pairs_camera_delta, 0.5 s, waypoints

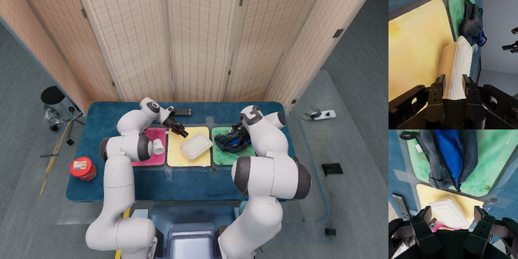R 229 54 1240, -53 31 79, 15 95 -28, 70. L -61 31 1363, 77 62 15, 40 -28 -87, 30. Camera 1251, 1 -53 -85

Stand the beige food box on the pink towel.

R: grip=-1 | L: position x=+23 y=+16 z=+1 rotation rx=+0.2 ry=-0.1 rz=+0.0 grip=-1
